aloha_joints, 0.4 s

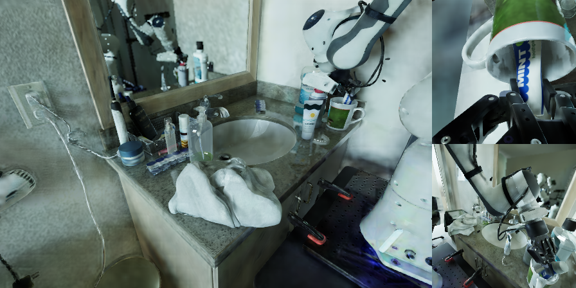R joints -26 -7 -15 -146 -64 131 121, 269 -403 128, -30 -59 -75, 89 -45 0, 30. Camera 65 528 396, 61 -62 -50, -72 -69 -2
[-0.458, -0.120, -0.267, -2.543, -1.112, 2.282, 2.112, 0.34]

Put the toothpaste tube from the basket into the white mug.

[-0.462, -0.096, -0.270, -2.542, -1.128, 2.300, 2.136, 0.00]
